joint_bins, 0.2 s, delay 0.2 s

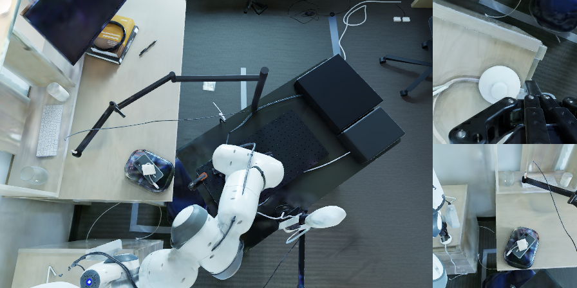R joints 38 46 -38 -106 40 139 -98, 638 18 43, 3 -3 -100, -96 27 -3, 0. Camera 197 93 1291, -16 -23 -96, -83 56 0

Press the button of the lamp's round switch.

127 131 128 133 128 125 128 1
